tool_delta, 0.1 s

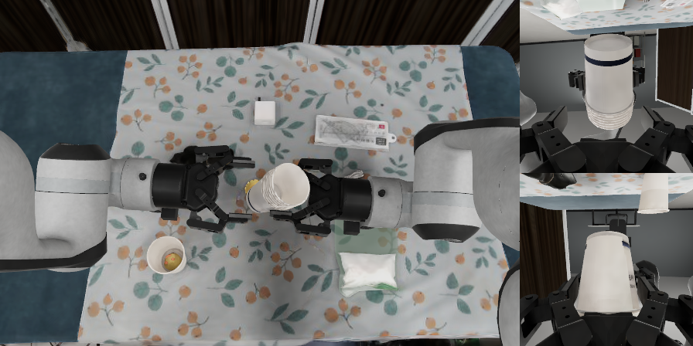R 34 652 214, -100 1 9, -9 0 -100, 66. L -16 620 209, 100 3 -5, 5 -6 100, 85. Camera 837, 0 93 36, 100 0 0

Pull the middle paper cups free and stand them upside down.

L495507500499496496501
